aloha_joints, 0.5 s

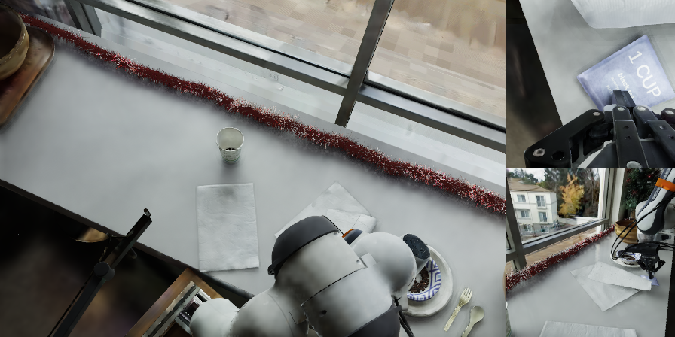R joints -16 15 -7 -147 -10 145 78, 324 -160 19, -32 0 -95, 95 -1 -32, 3. Camera -19 -36 1270, 36 27 -89, 63 -78 1
[-0.287, 0.255, -0.115, -2.567, -0.178, 2.525, 1.354, 0.03]

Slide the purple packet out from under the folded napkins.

[-0.319, 0.108, -0.075, -2.706, -0.341, 2.635, 0.663, 0.83]
